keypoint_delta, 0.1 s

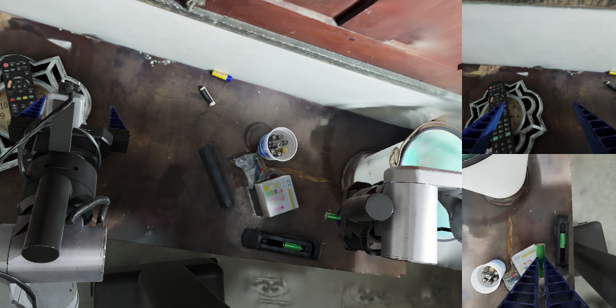R 470 655 -60, 37 92 -10, -18 -3 -98, 9. L -36 665 141, 7 60 80, 100 -1 -8, 103. Camera 866, 33 94 9, 94 -33 0

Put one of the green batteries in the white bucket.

R521477515497499491500500510
